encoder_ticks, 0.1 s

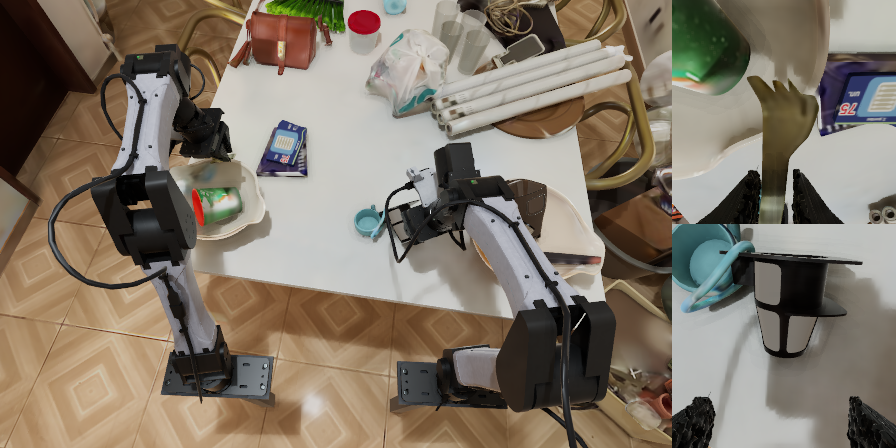R joints 9 80 60 -51 -6 -16, 293 -167 129, 29 15 -94, 42 -91 -1, 65. L joints 9 120 118 -84 18 -72, 417 247 177, 12 -30 -95, 98 -14 17, 19. Camera -91 6 858, 46 0 -89, 4 -100 1
2151,2953,2726,1462,1982,1870,65,2155,3408,3394,1089,2258,1228,19

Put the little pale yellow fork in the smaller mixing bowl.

2151,2953,2726,1462,1982,1870,66,2199,3468,3482,1023,2300,1115,13
